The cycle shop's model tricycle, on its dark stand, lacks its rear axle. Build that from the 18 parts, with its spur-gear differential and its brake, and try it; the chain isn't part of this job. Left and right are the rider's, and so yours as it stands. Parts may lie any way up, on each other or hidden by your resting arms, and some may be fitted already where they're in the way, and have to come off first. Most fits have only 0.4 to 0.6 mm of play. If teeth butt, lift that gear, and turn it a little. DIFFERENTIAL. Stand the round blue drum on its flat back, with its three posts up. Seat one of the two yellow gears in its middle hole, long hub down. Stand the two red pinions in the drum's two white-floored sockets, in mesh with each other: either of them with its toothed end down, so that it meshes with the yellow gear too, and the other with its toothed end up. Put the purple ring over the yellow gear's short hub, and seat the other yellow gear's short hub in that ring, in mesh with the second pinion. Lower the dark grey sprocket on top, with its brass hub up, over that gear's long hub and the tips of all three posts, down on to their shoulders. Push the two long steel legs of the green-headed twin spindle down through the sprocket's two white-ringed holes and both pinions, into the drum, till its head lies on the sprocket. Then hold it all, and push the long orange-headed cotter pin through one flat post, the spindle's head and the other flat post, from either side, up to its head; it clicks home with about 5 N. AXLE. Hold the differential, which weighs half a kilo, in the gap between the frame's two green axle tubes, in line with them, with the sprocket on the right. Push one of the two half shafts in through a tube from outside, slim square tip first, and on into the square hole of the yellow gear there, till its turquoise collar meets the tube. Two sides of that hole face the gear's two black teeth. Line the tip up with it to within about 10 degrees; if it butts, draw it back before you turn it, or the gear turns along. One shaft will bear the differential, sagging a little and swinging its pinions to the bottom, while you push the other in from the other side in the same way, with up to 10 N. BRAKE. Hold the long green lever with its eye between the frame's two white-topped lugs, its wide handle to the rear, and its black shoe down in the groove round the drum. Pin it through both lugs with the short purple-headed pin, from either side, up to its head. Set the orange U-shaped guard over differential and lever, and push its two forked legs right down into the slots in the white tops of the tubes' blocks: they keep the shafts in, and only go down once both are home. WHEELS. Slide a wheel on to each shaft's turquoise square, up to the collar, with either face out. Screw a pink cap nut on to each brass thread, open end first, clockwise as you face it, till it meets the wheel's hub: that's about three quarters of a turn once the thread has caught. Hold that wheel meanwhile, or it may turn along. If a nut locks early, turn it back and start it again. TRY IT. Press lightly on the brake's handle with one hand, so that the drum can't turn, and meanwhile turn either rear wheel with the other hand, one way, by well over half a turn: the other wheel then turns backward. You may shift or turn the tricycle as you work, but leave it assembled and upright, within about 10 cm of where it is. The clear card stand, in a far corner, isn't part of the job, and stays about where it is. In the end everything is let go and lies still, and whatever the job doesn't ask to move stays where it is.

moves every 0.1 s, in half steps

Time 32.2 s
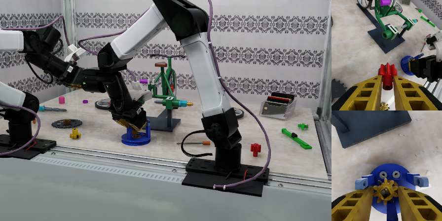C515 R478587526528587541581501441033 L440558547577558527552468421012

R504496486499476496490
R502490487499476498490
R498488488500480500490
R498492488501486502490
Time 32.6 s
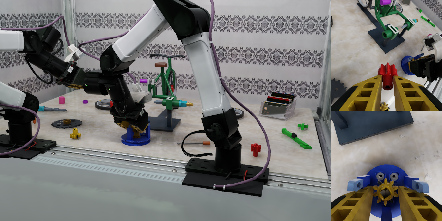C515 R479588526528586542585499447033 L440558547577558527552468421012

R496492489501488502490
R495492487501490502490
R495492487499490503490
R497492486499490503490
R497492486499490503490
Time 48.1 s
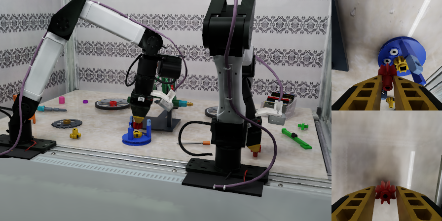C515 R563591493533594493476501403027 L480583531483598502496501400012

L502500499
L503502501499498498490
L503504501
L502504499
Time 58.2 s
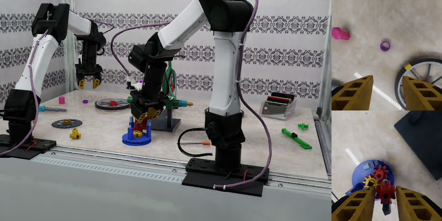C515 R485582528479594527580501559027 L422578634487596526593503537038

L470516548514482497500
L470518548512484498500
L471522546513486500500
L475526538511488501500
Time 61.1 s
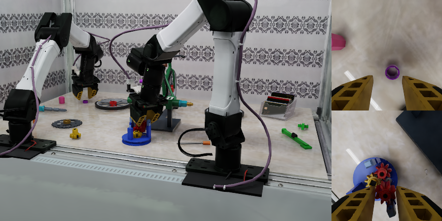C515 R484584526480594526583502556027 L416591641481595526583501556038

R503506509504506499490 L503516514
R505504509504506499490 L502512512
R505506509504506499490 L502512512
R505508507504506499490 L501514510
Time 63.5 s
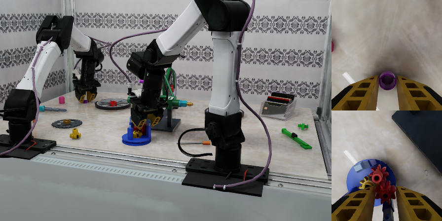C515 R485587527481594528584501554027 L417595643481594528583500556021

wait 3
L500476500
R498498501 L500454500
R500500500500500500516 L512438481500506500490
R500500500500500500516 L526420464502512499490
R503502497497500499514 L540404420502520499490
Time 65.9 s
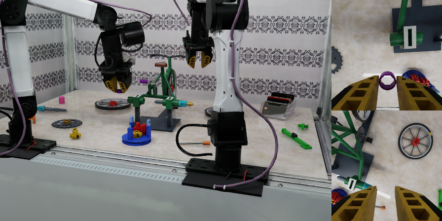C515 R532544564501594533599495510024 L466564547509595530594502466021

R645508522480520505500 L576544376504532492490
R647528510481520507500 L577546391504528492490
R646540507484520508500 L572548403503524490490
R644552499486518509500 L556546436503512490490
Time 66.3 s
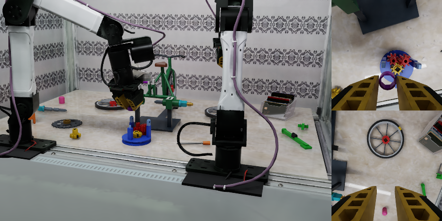C515 R558546568507596528600495493024 L476573528516595528584502446021

R640562494488518508500 L541546460503506490490
R638570488491518510500 L523552486504498492490
R636576489494516508500 L508556497503494497490
R633586481495516510500 L506536500502494495490
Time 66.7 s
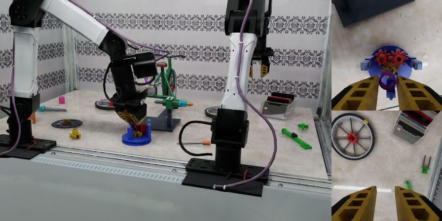C515 R582555565511597523597495478024 L477583525516595528583503444021

R633598473495516510500 L511514501502494493490
R629602462496516512500 L513496500501494491490
R629602455496516512500 L511492501502494493490
R621596452498516511500 L506492500502494495490
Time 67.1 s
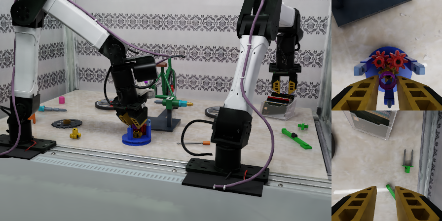C515 R605567557512598518593495464024 L478585525518594528583501444021

R616594449499514511500 L502494499503494497490
R577594461499508511500 L502494499
R546596474498502513500 L502494499
R513574489500498513500 L503496501
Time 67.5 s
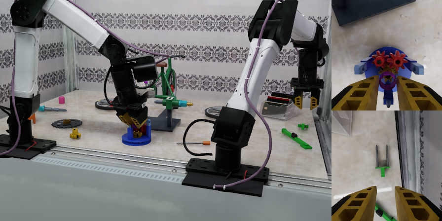C515 R619578550513598516590495456024 L479584525518594529584501446021

R498552501500494513500 L503496501
R492532503501494510500 L502496499
R492526503501494510500 L502496499
R492526501499496511500 L502496499
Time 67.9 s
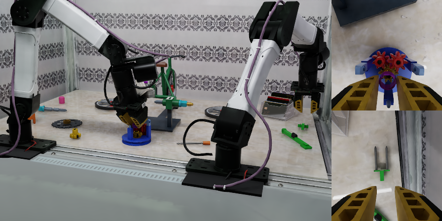C515 R619580550513598517590496457024 L479584525518594530584501446021

R491526499500496513500 L502496499
R489526499499496511500 L502496499
R493518498499498509500
R496508495 L502496499
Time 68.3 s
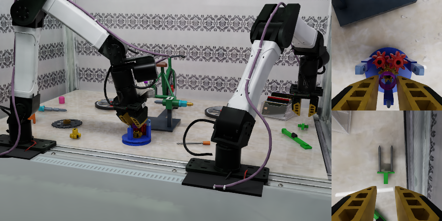C515 R618583551508598517591500459024 L479584525518594530584501446021

R498502494 L502496499
R500500494
R502498493
R501498496
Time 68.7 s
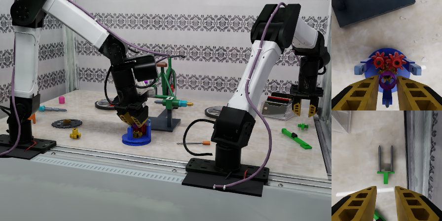C515 R618583551508598517591500458024 L479584525518594530584500446021

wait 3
R499510496499500498500 L500506500
R495520491 L500512500501504502490
R494528496499498498500 L500514500
R497526503 L497516499
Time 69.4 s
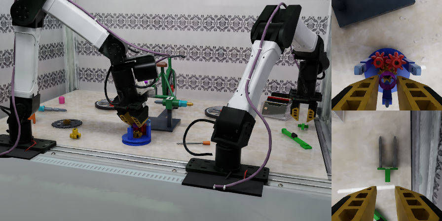C515 R616587549505599515591502458024 L479584525518594530584500446021

R507516514506498494500 L497518499
R509520514506498494500 L497520499
R506524513504498494500 L498522501
R505528513 L496522501
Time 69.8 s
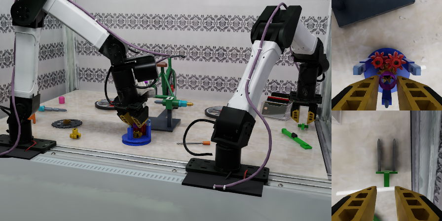C515 R617589549506598516591501458024 L479584524518594530584500446021

R504524511 L496522501
R501524510 L496522501
R501522510 L494524500
R501522510501498497500 L494524500
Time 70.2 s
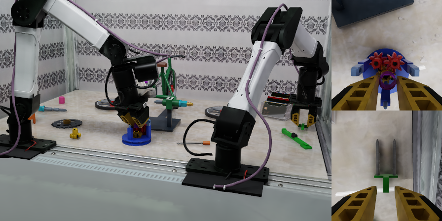C515 R617592550507598516591501458024 L480584524519594530584500446021

R501518510 L492526501
R499514509 L492526501
R499508509 L492528501
R501506508 L490530501
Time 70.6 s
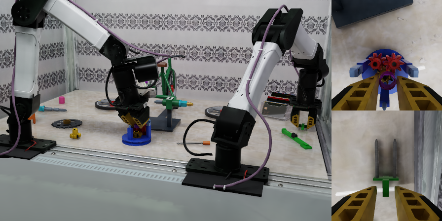C515 R617593550506599516591501458024 L480584524519594530584500446021

R501506508 L490530501
R499506509 L488530502
R500506506 L488530502
R499504503 L487532500500502506490
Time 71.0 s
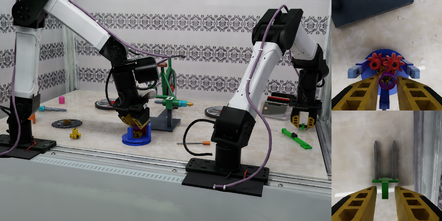C515 R618594550507598517591501458024 L480585524519594530584500446021

R501502502499498498476 L488530502500502506490
R501500502500498500476 L490528501500502506490
R501500502500500500492 L490526501
R499500503500500500493 L490524501
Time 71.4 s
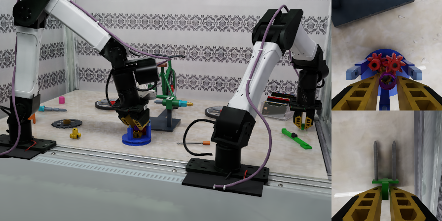C515 R618594550507598517591500459008 L480586524519594530584500446021

R501500502500500500493 L490524501
R501500502 L490520501
L492514501
R501500502 L496506501
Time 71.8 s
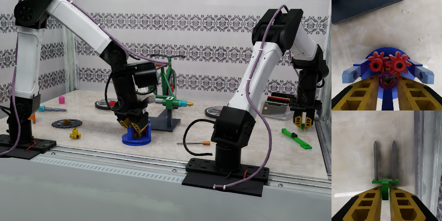C515 R618594550507598517591500459008 L479588524517594530584502446021

hold
R501500502
R500500500
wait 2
R498478501498498501493 L500500500500500500516
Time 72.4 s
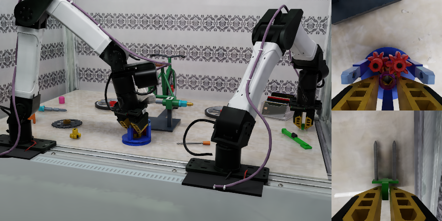C515 R618594550507598517591500459008 L479589524517594530584502445022

R497458499498496501493 L500500500500500500516
R477448502497478499493 L496500499501500502514
R456444502497462497493 L492500501499500504500
R419450498495438498493 L487482494
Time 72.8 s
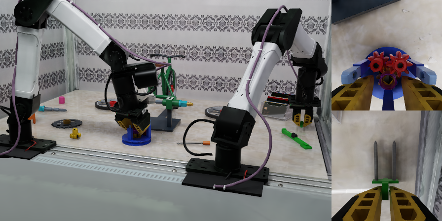C515 R616592552506599516595500469008 L479589525517594530584502445036

R394446499497420497493 L483464487499502504500
R373442489497404497493 L468444492497508510500
R364442486501396497493 L453424499496512512500
R362448476502392499493 L431410515491518516500
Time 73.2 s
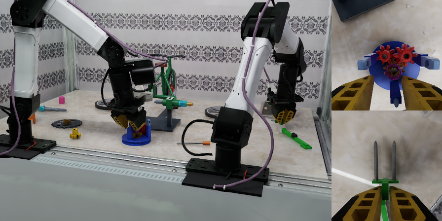C515 R598590552499599513599499514008 L475585524514595529581506442036

R364454467502390499493 L412410528488522521500
R367460459504388501493 L387418539483528525500
R367464453505388502493 L371426536479534526500
R374468446506392504493 L353452521473538526500
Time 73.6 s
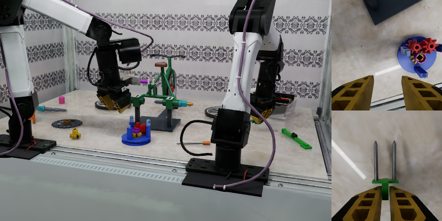C515 R578588547492599510576500564008 L461573533510597522575507434036

R379470443508396504493 L339480505469542528500
R399478446508410504493 L341516487468540524496
R416484453510424505493 L358530475468536517500
R446504466508450506493 L398542468472530512500
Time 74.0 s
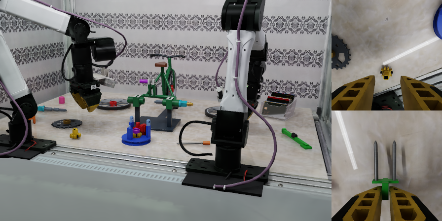C515 R563588540487599506542500591008 L438575535502599510565506424033

R465524472504470505493 L432546469477522508500
R480516486506486504493 L467530473484516503500
R485502494508492504493 L490510482489510498500
R489494498506496504493 L507492491495506491500
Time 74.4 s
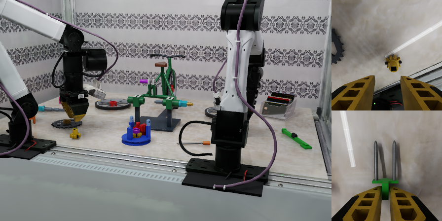C515 R562592539487599505534500594008 L430581532496600503559505419033

R487490494504496505493 L508490493495502491500
R487490492502498506493 L506490494495500493500
R486490490502498506493 L506490494495500493500
R488492489 L504490494498498494500
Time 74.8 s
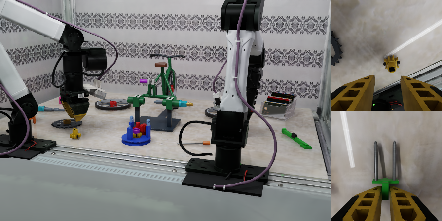C515 R561592538485599505533500594008 L431581532498600502558503419033

R491490493 L502492495
R495486498 L501494497
R497488499 L499496498
R497494497
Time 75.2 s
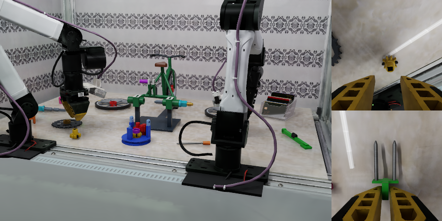C515 R560591538485599508533498594008 L431580532500600502558501419033

R498500494
R498502494
R498502494
R498502494
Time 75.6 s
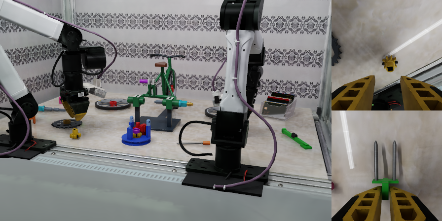C515 R560591538485599507533498595008 L431580532500600501558501419033

hold
hold
hold
hold
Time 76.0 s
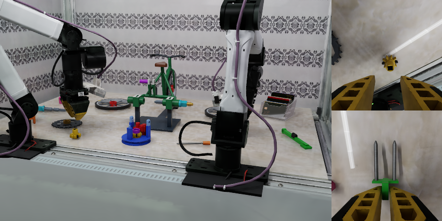C515 R560591538484599507533499595008 L431580532500600501559501419033

hold
R502504499 L501506496500514500500
R503506501 L499510492500526500500
R503508501 L498516488502532499500
R505510502 L497520484502538499500
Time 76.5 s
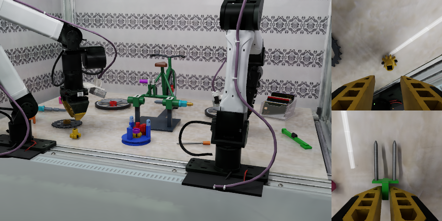C515 R560591537484599506533499595008 L431580531499600501553501415033

R505512502 L495526487501530497500
R506512504502500499493 L497532492501522497500
R506514504 L501534497501516497500
R506514506 L506534498501512497500
